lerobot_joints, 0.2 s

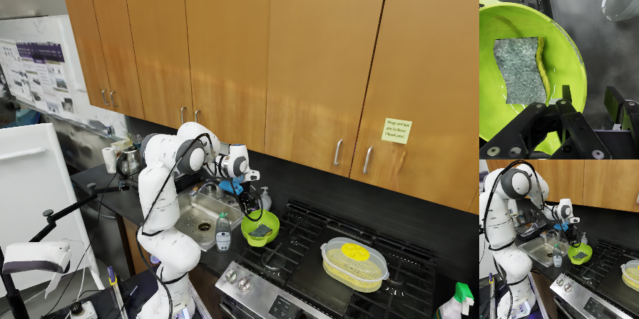R joints 19 -3 5 -134 -12 129 25, 458 165 346, 3 -17 -99, -10 98 -17, 41. Camera -210 -722 1145, 52 74 -42, 82 -58 0
{"j1.pos": 19.0, "j2.pos": -3.0, "j3.pos": 4.7, "j4.pos": -134.5, "j5.pos": -11.8, "j6.pos": 128.9, "j7.pos": 25.2, "grip.pos": 46}

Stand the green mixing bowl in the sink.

{"j1.pos": 18.6, "j2.pos": -1.5, "j3.pos": 4.5, "j4.pos": -136.4, "j5.pos": -13.7, "j6.pos": 133.9, "j7.pos": 26.9, "grip.pos": 46}
